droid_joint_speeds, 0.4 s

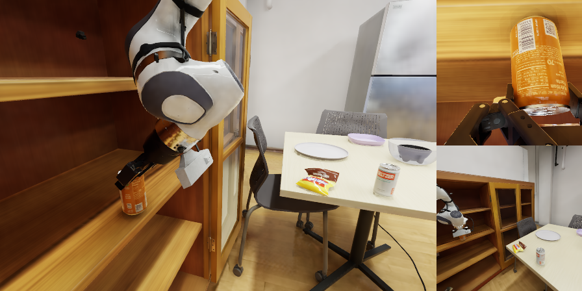R joints 30 39 10 -100 110 172 -129, 605 448 154, 42 59 -68, -81 58 0, 58. Camera 100 398 385, 90 -31 -30, -33 -94 0

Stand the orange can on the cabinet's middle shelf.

[0.01, 0.01, -0.02, 0.01, 0.00, 0.00, 0.00, 0.79]
